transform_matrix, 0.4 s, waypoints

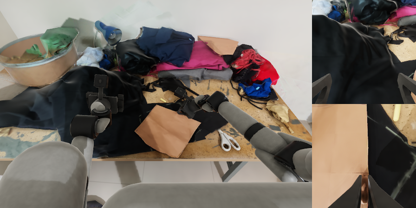R 584 -64 36, 31 53 -79, 86 -51 0, 8. L 536 249 191, 92 -2 -40, -5 -100 -6, 89. Base. Camera 67 59 633, 69 0 -72, 0 -100 0
right matrix: 0.403 0.861 0.309 0.584 0.681 -0.508 0.527 -0.064 0.611 -0.002 -0.792 0.036; gripper: 0.008
left matrix: 0.396 -0.054 0.917 0.536 -0.079 -0.997 -0.025 0.249 0.915 -0.063 -0.399 0.191; gripper: 0.089
base: 0.000 0.000 0.000

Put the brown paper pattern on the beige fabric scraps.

right matrix: 0.651 0.566 0.507 0.564 0.445 -0.825 0.349 -0.167 0.615 -0.002 -0.788 0.107; gripper: 0.000
left matrix: 0.395 -0.054 0.917 0.536 -0.080 -0.997 -0.025 0.249 0.915 -0.064 -0.398 0.191
